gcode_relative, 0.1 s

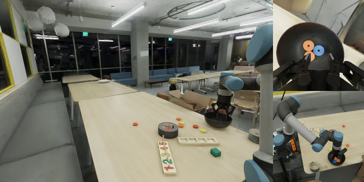R 375 -448 75, 0 1 -100, -99 -17 0, 44. Camera 195 563 477, 68 -69 -24, -72 -70 -3

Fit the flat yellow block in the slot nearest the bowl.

G91 G1 X0.5 Y0.3 Z1.5 A0.0 B0.0 C0.0 S46.2
